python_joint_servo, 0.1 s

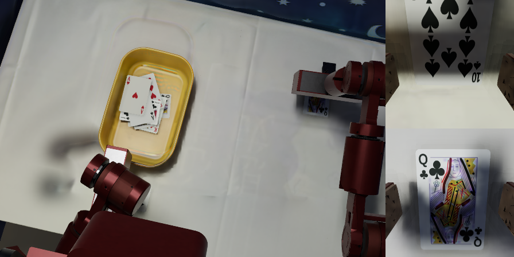R joints 153 -94 -94 -55 1 94 2, 542 -237 32, 22 2 -98, 8 -100 0, 65. L joints 67 115 112 95 -160 115 70, 225 143 31, 0 -1 -100, -100 -2 0, 65. Camera 129 -41 1208, 22 5 -97, 22 -98 0
right.servo_j([2.665, -1.635, -1.645, -0.961, 0.012, 1.641, 0.028])
right.gripper.move(0.065)
left.servo_j([1.174, 2.013, 1.952, 1.662, -2.795, 2.001, 1.225])
left.gripper.move(0.065)

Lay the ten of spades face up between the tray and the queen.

right.servo_j([2.661, -1.635, -1.644, -0.966, 0.012, 1.646, 0.025])
right.gripper.move(0.064)
left.servo_j([1.153, 1.984, 1.978, 1.671, -2.839, 2.029, 1.193])
left.gripper.move(0.064)
